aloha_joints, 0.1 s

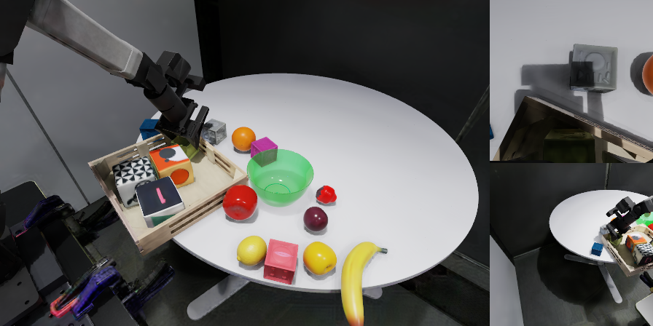R joints 12 121 75 -14 -2 -4, 443 100 47, 48 14 -86, 29 -96 0, 74. Camera 126 -430 484, 55 52 -65, 68 -73 0
[0.215, 2.107, 1.315, -0.250, -0.040, -0.070, 1.00]

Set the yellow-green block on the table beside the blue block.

[0.217, 2.104, 1.295, -0.239, -0.035, -0.071, 1.00]
